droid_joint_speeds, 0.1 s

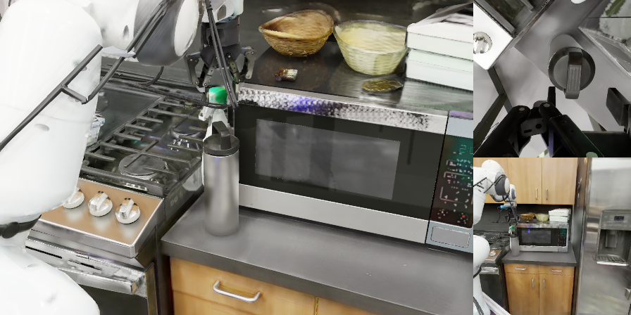R joints 16 27 22 -81 -10 106 147, 573 383 312, -1 -1 -100, 95 -31 -1, 58. Camera -93 -521 780, 54 69 -47, 79 -62 0

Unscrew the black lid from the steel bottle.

[0.01, 0.05, -0.03, -0.13, 0.00, 0.16, 0.03, 0.35]
